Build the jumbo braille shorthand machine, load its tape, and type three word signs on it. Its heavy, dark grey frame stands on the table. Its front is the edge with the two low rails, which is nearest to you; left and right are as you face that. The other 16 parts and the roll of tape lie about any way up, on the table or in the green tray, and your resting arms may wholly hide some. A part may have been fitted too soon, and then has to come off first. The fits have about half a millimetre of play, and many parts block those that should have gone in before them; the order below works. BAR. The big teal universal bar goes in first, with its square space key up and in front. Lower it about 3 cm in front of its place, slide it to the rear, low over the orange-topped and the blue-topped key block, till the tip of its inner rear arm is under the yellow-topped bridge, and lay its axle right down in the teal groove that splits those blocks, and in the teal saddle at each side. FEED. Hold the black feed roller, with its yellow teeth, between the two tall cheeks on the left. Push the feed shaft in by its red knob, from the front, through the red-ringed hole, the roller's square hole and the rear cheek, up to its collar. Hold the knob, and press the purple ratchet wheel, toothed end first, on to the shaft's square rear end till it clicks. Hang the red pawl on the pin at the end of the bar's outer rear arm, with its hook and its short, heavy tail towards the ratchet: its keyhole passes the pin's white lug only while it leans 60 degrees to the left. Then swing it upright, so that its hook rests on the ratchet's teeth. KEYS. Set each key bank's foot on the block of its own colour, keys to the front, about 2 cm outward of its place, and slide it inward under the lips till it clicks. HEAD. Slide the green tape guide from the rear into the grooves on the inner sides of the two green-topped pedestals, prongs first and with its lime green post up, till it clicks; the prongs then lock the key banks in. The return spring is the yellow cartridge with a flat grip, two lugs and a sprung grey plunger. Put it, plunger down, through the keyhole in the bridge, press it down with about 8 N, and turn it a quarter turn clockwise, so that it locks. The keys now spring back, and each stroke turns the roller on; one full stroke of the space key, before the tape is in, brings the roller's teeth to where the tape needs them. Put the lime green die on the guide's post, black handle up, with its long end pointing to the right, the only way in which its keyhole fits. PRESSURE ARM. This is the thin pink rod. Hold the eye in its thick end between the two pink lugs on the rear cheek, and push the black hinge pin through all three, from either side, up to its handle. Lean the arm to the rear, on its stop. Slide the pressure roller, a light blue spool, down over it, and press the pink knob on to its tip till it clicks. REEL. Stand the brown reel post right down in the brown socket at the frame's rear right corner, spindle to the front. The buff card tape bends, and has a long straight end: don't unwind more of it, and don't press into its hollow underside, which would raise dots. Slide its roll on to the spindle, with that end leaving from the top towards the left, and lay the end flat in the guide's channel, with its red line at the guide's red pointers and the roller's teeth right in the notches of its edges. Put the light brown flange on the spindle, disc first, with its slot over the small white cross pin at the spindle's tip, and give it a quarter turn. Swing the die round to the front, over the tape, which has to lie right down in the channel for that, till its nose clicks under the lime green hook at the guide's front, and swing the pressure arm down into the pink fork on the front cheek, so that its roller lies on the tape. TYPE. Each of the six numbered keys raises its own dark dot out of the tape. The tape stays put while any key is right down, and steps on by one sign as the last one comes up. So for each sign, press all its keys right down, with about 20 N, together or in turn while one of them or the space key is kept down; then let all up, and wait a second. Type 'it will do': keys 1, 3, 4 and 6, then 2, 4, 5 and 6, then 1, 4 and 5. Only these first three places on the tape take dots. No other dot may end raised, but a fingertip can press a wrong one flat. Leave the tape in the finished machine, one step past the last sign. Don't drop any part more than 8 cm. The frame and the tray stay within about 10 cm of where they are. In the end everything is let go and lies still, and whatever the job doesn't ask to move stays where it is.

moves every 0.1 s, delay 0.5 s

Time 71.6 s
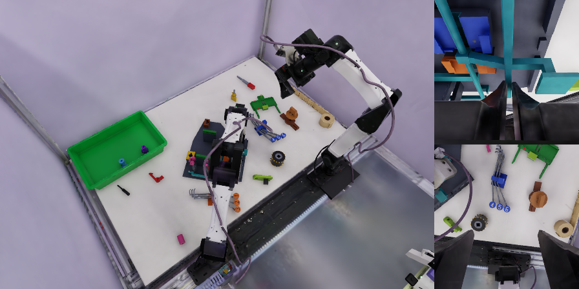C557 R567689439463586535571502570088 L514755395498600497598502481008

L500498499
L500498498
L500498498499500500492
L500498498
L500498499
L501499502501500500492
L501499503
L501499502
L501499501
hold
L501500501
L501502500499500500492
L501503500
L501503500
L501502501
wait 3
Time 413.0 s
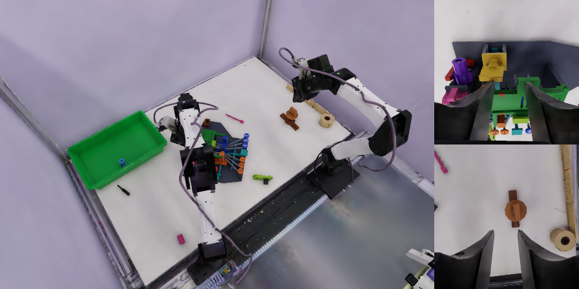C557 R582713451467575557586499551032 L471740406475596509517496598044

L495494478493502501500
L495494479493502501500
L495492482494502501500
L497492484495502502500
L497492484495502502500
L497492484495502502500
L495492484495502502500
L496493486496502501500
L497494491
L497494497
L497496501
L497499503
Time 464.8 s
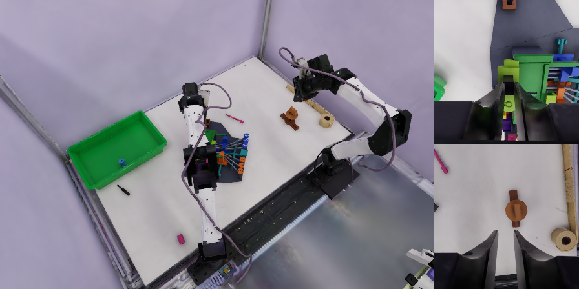C557 R582713451467575557586500550021 L478735424508589545598501482014

hold
hold
L500502499
hold
hold
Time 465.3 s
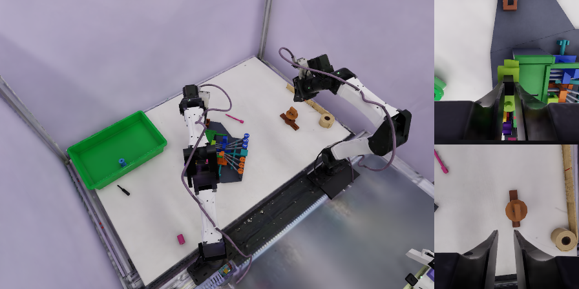C557 R582713451467575557586500550021 L478736424507588547598502482014

hold
hold
hold
L501502500
hold
hold
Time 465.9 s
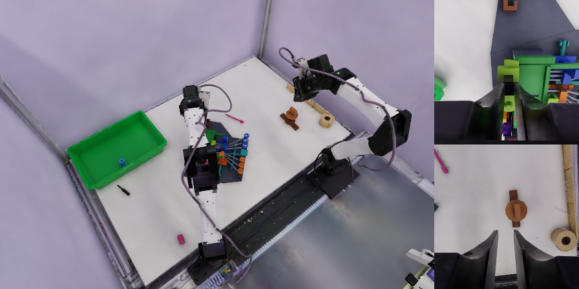C557 R582713451467575557586500550021 L478736424507587548598502482014

hold
R499497500 L501501500500500500517
R498494500500499500500 L500499500500500500517
R489493505498497498500 L500495499500500500516
R481494508495494496500 L502488498
R465502515490490493500 L500479496
R454510517487486490500 L499470494
R443519518485484488507 L497464495500500499500
R436525518486482487507 L495463497502499499500
R434534513486482487509 L483469496503495499500
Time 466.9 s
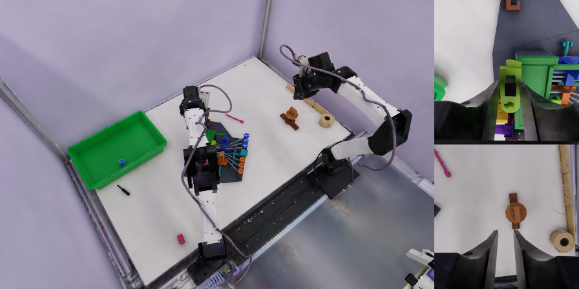C557 R581710452466574558586500550021 L477737424505587548598504483029

R435540508487483487500 L472477494504491499500
R439547501487483487506 L450477494509484500500
R441551496488484487500 L432473496514478501500
R445555491488484487507 L420474490518475502500
R447558486489485487505 L416469487522474504500
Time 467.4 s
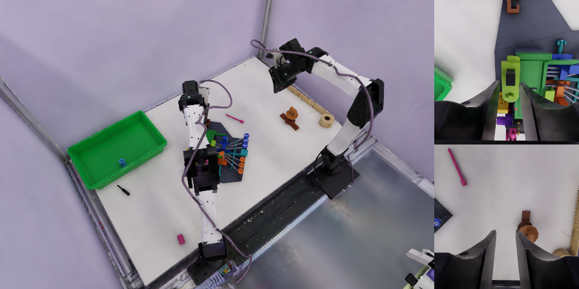C557 R558712463466584542577499564027 L477729424505587549598504483029

R456556482490487488506 L418470479524474505500
R464553480491488489500 L421472476525474507500
R477543481492490491500 L426477470525475508506
R485534484494492493500 L429481466524475509506
R495525487495495494500 L434483460524475510506
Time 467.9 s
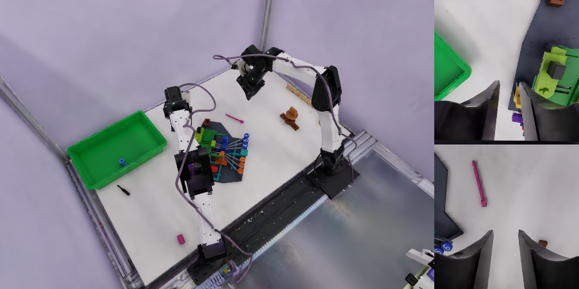C557 R534728468470592527564499577034 L461732420496586550600504500029

R499519489496496495500 L437483457524475511500
R500513490496497496500 L443484452524476513500
R501510490497497497500 L447484450524476514500
R501508490497497497500 L454487448524477515506
R502508490497497497500 L458489447523478516506
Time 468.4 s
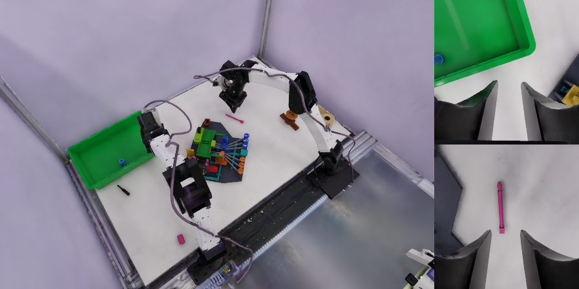C557 R518747464477596516553499585039 L433738401473577558593506537035

R502508490497497497500 L468497449519480515506
R502508490497497497500 L476503451516483513500
R502508490497498497500 L481499464513487512500
R503508491497498497500 L482494475512490511500
R504507493497499497500 L477483495511493512500
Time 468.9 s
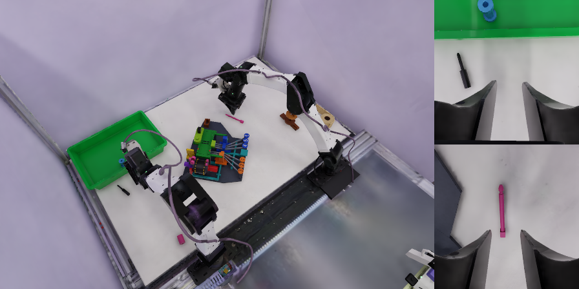C557 R517749464478596515553499585039 L418749375449566555576505564039

R505506496498500497500 L474479507510496511500
R505504498 L477479511508498509500
R503502499 L482484509506499506500
R502501500 L485483507505499505500
L485482507505499505500
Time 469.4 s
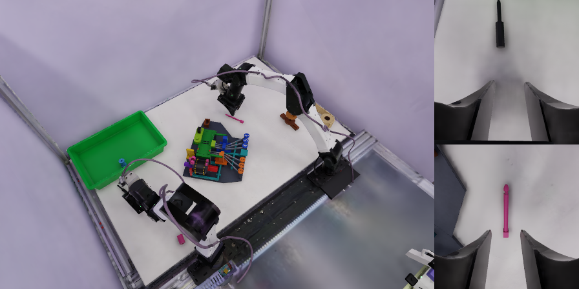C557 R516750463478596514551499586039 L417761355437561548563503578043

L486483506505499504500
L487484506505499504500
L487485506504499504500
L489487505503499504500
L493491504502500502500
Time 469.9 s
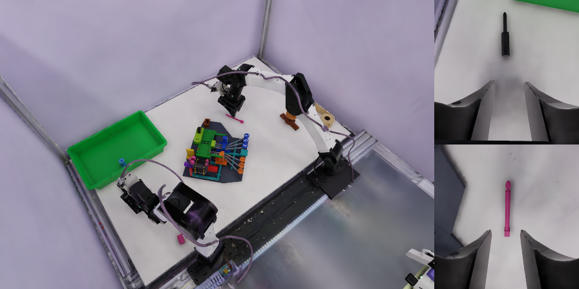C557 R517751462480597512550500586039 L414760355433555550561503579043

L498497501
hold
L502502500
L502502500
L502502500
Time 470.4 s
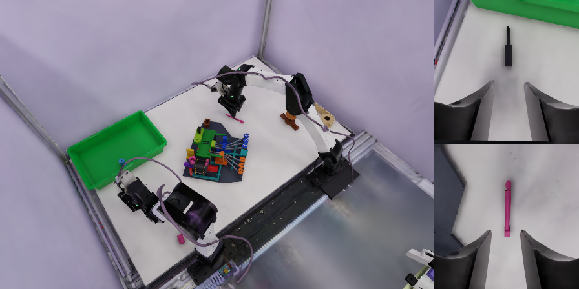C557 R517751462480597512550500586039 L411756356430551551560502580043

L502503500
L502502500
L502502500
L502502500
L502502500
L502502500
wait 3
R500506503
R500512505499501500500
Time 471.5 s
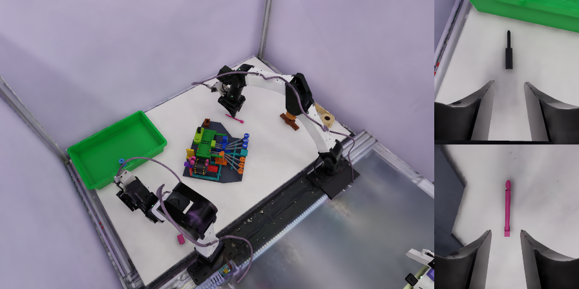C557 R517751461480597512550500586039 L410755357430550551560502580043

R499519506
R497524508
R496527507
R495527507
R495521507
R495516507
R496510506
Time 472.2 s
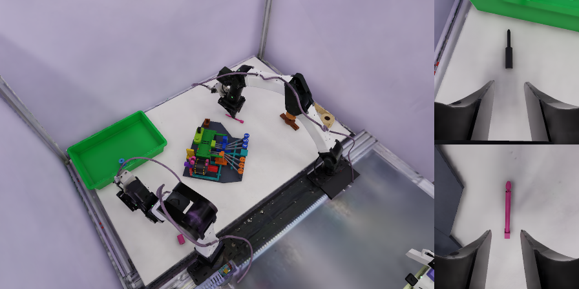C557 R517754461481597511550500586039 L410756357430550551560502580043

R497506505
R498505504
R499505504
R500505504
R500505504
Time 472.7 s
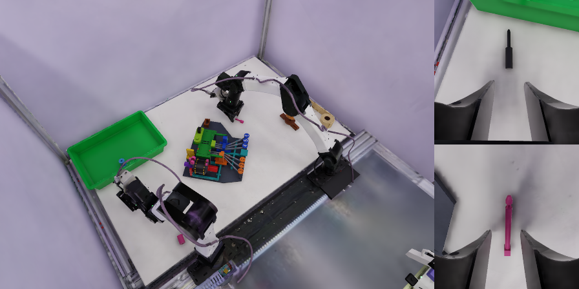C557 R516761462481598511550500586039 L410756357430550551560502580043

R500504503
R500503502
hold
hold
hold
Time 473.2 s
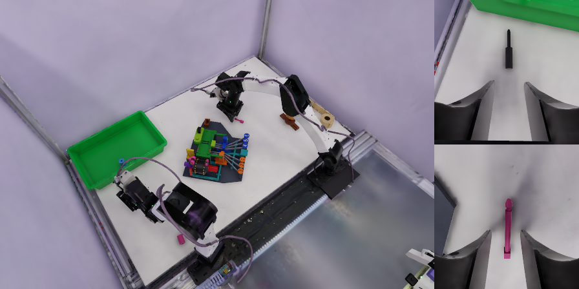C557 R516762463481597511551500586039 L410756357430550551560502580043

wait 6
R500501500499501500461
R500501500499500500461
R500502499499500500473
R501502497499500500494
R501502497499500500494
R501502497499500500494
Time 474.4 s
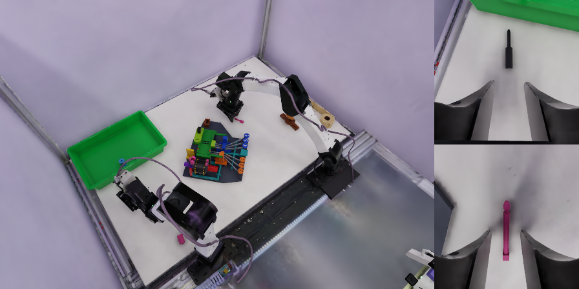C557 R516762463480597511551500586034 L410756357430550551560502580043

R502502497
R501502497
R501502497
R501502497
R502502498
R502502498
R502502498
R501502497
R501502497
R501502497
R502502498
R502502498
R502502498
R502502497 L497503501
R502502497 L494506504
R502502497 L490511508
R502502497 L487512514
R502502498 L482507517
R502502498 L476499518503500505500
R502502498 L478497517503501505500
R501502497 L482500514502500503500
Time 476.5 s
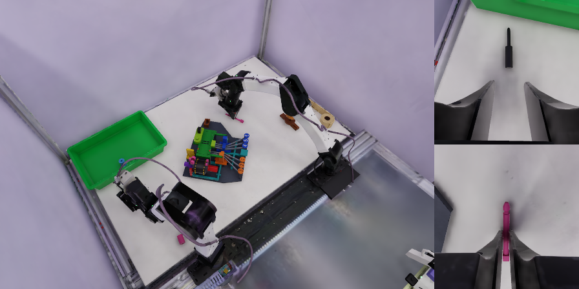C557 R515762464479597512551500586007 L410756357430551551560502580043

R501502497 L486501511
R501502497 L489503508
R502502498 L492503506
R502502498 L495503504
R502502498 L497503503
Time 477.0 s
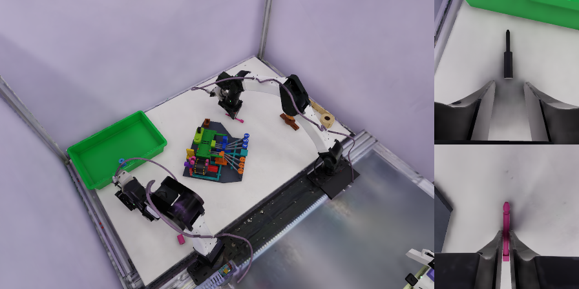C557 R515762464479597512551500586007 L406763360431551551560501580043

R502502498 L498503502
R502502497 L498503502
R502502497 L498503502
R502502497 L498503502
R502502498 L499503501
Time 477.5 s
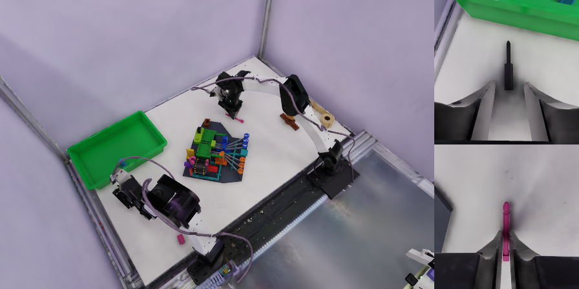C557 R515762464479597512551500586007 L403763362430549551560501580043

R502502498 L500503500
R502502497 L501503499
R502502497 L502503499
R502502497 L502503498
R502502498 L502503498
R502502498 L502503498
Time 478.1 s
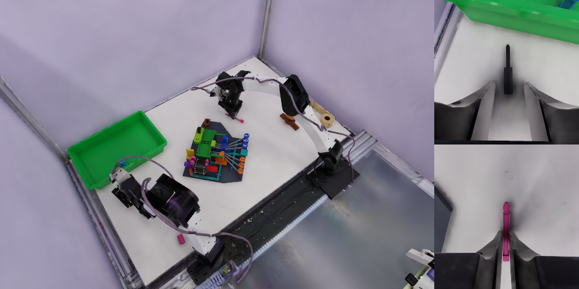C557 R515762464479597512551500586007 L402763363430549552560501580043

R502502498 L502503498
R501502497 L502503498
R502502497 L502504497
R502502497 L502505496
R502502498 L501505496
R502502498 L501504496
R502502498 L502504497
R502502498 L502503498
R502502497 L502503498
R501502497 L501503498
R502502497 L502503498
R502502498 L501503498
R502502498 L502503498
R502502498 L501503498
R502502497 L502503498
R502502497 L501503498
R502502498 L501503498
R502502498 L501503498
R502502498 L501503498
R502502497 L501503498
R502502497 L501503498
R502502497 L501502498499500500460
R502502498 L501502499499500500460
R502502498 L500502498499499500468
R502502498 L500502497499499500489
R502502498 L500502497499499500489
R502502497 L500502497499499500489
R501502497 L500502497
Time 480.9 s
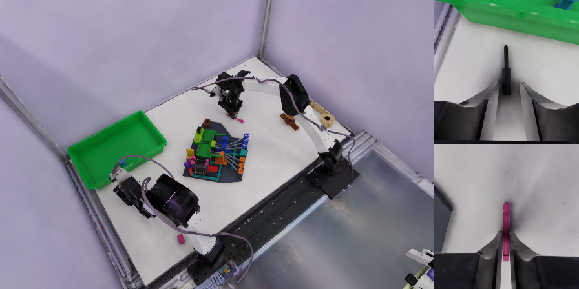C557 R515762464479597512551501586007 L403763364431549553561501579021

R502502497 L500502497
R502502498 L500502497
R502502498 L500502497
R502502498 L500502498
R502502498 L500502498
R502502498 L500502498
R502502497 L500502498
R502502497 L500502498
R501495499 L501495499
R501489500 L501489500
R502479500 L504483502500502500490
R502469499 L507478505500504500490
R498459497501498500494 L517474511500511499490
R492450495503496502494 L525470517500517500490
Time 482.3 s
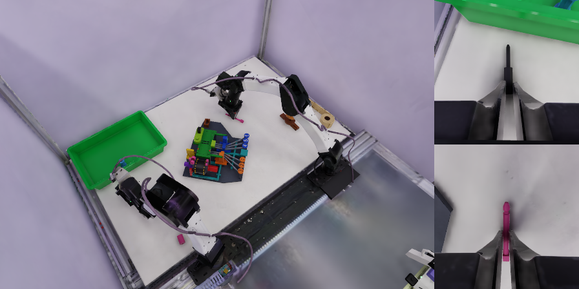C557 R515762464479597512551501586007 L402763363430549552561502579011

R482443491508490506494 L537466523501524500490
R476441486511485508494 L545462528503530501490
R465433472516477512494 L563457534505541501490
R453416465521471517494 L576453537507550501490
R448401459524469523494 L585446534510553503490
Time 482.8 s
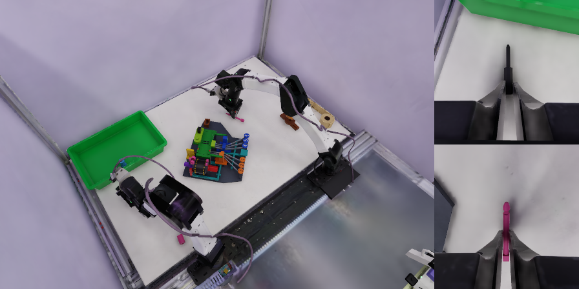C557 R516759464481598510551501586007 L405762361432555549561505579011

R445392458526469527494 L589442530513553503490
R450395457527471528494 L586443523515548504490
R454400456527473528494 L581445518516543503490
R455405453526476531494 L571451513516537503490
R453404451526479534494 L563456511516533503490
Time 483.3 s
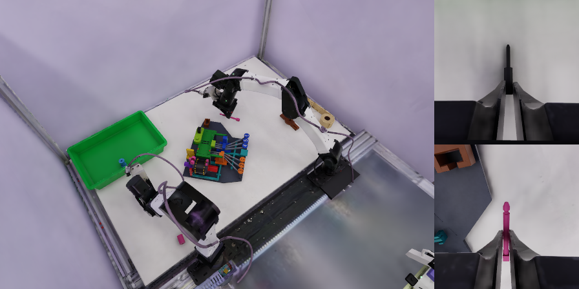C557 R507749455473595512533497594007 L425759362457565562584504554011

R449402448523484541494 L553461510516528502490
R445398447521488547494 L547464510516525502490
R447406445516492551494 L540466511516522502490
R450413444511496553494 L535466513516520502490
R457425450504500554494 L525468517515516502490
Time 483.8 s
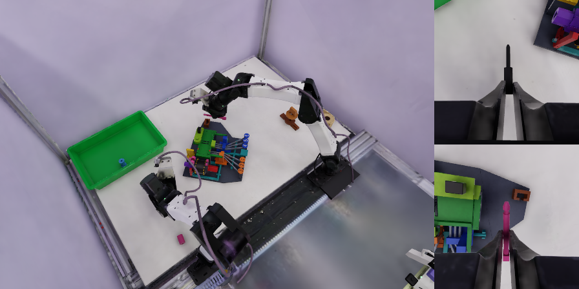C557 R491726434444581517500480598007 L452748364490561578599500512011

R462431456497503555494 L518470521514512502490
R472433464491506556494 L512471521514510502490
R480431469486508557494 L508471520514508502490
R492433471483507556494 L505471519514507503490
R501441470481505554494 L505471518514507503490
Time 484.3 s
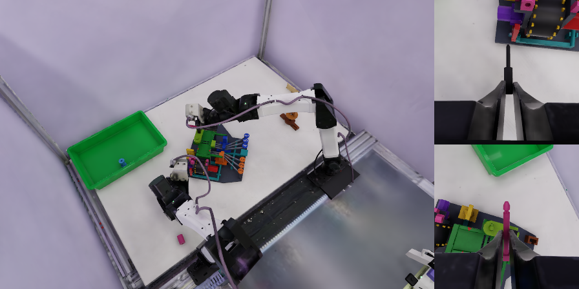C557 R475715409416552514493464593007 L465745363507558581600498492011

R510455473482503547494 L505471518514507503490
R516465475483502541494 L504471518514507503490
R516469483486502534494 L504472518513506503490
R514469488488502530494 L501474516512505503490
R509474493492501523494 L500478513510503503490
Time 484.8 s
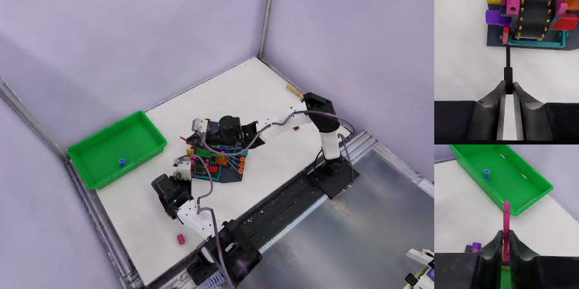C557 R469715394402513513510474596007 L468745363511558581599498488011

R506479496494501517494 L497483509507501502490
R504483498496501512494 L496489506504500501490
R504486500497501509494 L497493504
R503489499497501507494 L497498502
R503491499498501506494 L498502500
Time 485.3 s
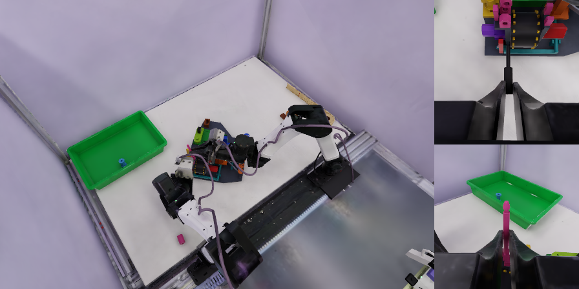C557 R473718387402487514516491598007 L470742366514553583599499484011

R502490499498501504494 L499504498
R502490499498501503494 L499504498
R501490499498501502494 L500504498
R501491499498501502494 L500504499
R501490499498501502494 L500504499
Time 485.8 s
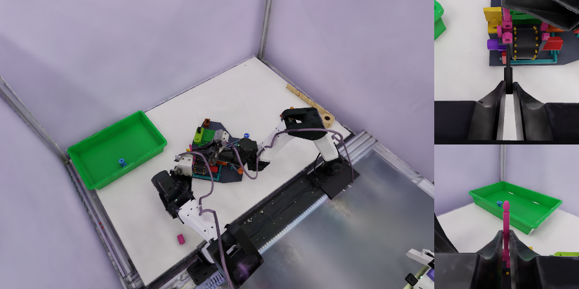C557 R474718387404476516517496598007 L469737369515547587598503482011

R501491499 L500503499
R501491498 L499502498
R501491498 L499501499
R501491498 L499501499
R500491498 L500501499
R500492499
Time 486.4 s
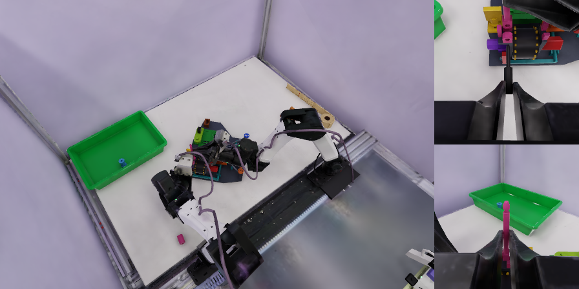C557 R474718387405475516517497598007 L469737369515548587598502482011

R500492499
R500492499
R500492500
R500492500
R500493500
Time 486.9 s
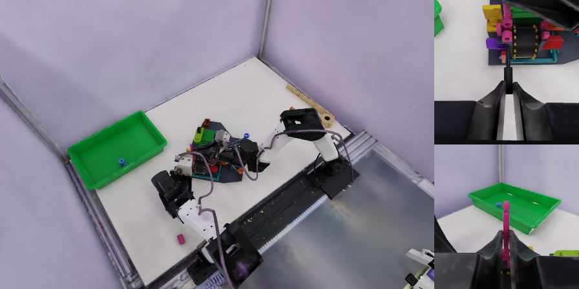C557 R475718387405475518519498598007 L469737369515548586598501482011

R500494500
R500495500
R500495500
R500495500
R500495500
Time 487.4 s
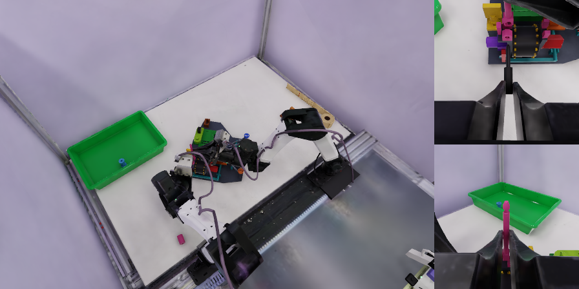C557 R475718387405476518519498598007 L469738368515549586598501482012

R500495500
R500495500
R500496500
R500497500
hold
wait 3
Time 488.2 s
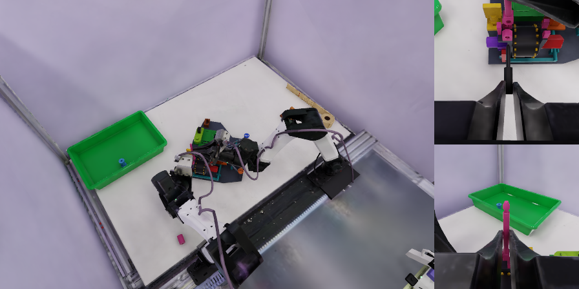C557 R475717387405475518519498598007 L469738368515549586598501482012

hold
R500500501
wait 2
R499504501500500499494
R499507501
R499508501500500498494
R499509502
R499509502
R499509502
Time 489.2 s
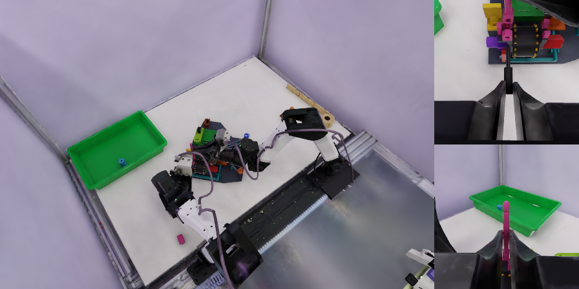C557 R475716386405474517518498598007 L469738368515549586598501482012

R499510502
R499510502
R499510503500501497494
R499510503500501497494
R499510503
R499510502
R499509500
R498509498500499497494
R498509497
R498507497
R499505498
R499503499
R500502501500501500494
R500502501
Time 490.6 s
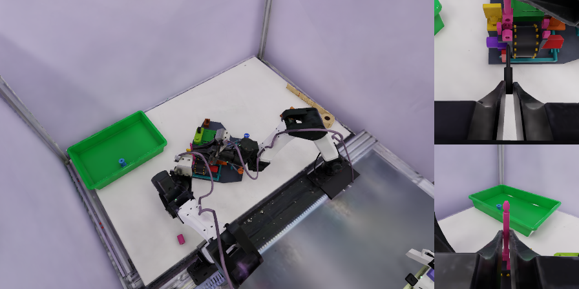C557 R475717387405475517518498598007 L469738368515549586598501482012

R500502500
R500502499500500500494
R499502499
R499503499
R499506500500500499494
R499509500500500498494
R499509500
R499508500
R499509500
R499509500
R499508500
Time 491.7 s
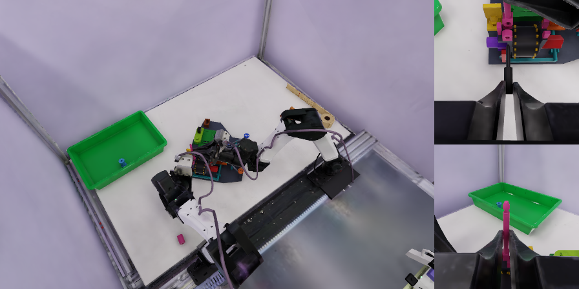C557 R475718387405476517518498598007 L469738368515549586598501482012

R499509499
R499508500
R499508500
R499508500500500497494
R499508499500500497494
R499508500500500497494
R499508500500500497494
R499507500
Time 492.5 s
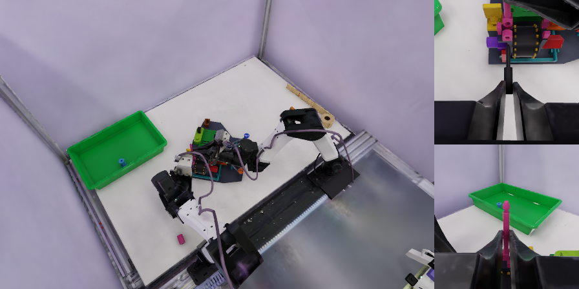C557 R475718387405475517518498598007 L469738368515549586598501482012

R500507500
R500507500500500497494
R500507500
R500507500
R500505500
R500506500
R500506500
R500506500
R500506499
R500505500
R500505500
R500505500
R500505500
R500505500
R500504500500500499494 L500500502
R500503500500501500494 L500500503
R500504499 L500500504
R500505497500500501494 L499500506
R500506496 L499500505
R500507496500500502494 L498501504
R500508497 L498502502
R501509496 L498503502
R501509496 L498503502
R501509496 L498503502
R501509497 L499503501
